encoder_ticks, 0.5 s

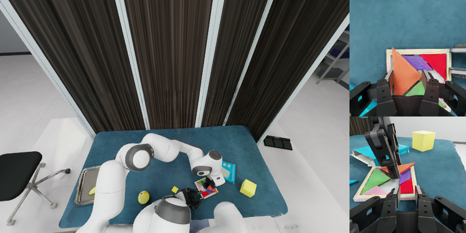R joints -75 -41 142 -152 -26 128 115, 243 -180 25, 30 -89 -35, -95 -32 0, 26. L joints -3 55 -55 -112 48 133 30, 300 -254 29, -18 -5 -98, -35 94 2, 47. Camera -47 -15 1090, 69 -1 -72, -2 -100 -1
1194,1587,3662,321,1751,3499,3356,26,2012,2670,1421,773,2596,3561,2393,47

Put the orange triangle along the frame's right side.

1169,1567,3690,337,1767,3550,3353,26,2007,2679,1425,796,2593,3553,2406,33
